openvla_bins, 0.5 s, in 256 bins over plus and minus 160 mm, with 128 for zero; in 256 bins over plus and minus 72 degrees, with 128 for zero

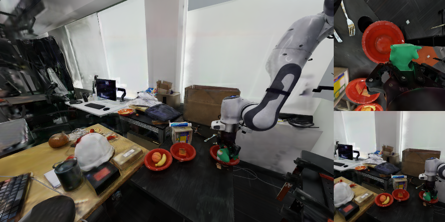R 351 257 620, 11 94 31, 32 26 -91, 57. Camera 565, 1 -93 -36

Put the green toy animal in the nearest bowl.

142 150 171 129 128 128 50
